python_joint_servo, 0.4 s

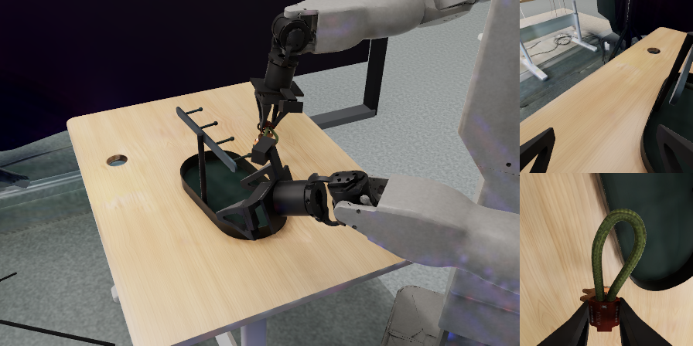R joints -40 -38 62 103 39 -14 79, 525 -62 125, 15 14 -98, 74 63 21, 25. L joints -30 4 2 -125 4 25 0, 454 242 159, 94 -1 -34, -1 -100 -1, 89. Camera 131 862 729, 33 -73 -59, -91 -41 0
right.servo_j([-0.694, -0.658, 1.085, 1.802, 0.678, -0.250, 1.386])
right.gripper.move(0.025)
left.servo_j([-0.529, 0.078, 0.040, -2.185, 0.072, 0.441, -0.001])
left.gripper.move(0.089)

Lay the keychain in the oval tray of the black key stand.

right.servo_j([-0.733, -0.654, 1.073, 1.745, 0.647, -0.044, 1.311])
right.gripper.move(0.012)
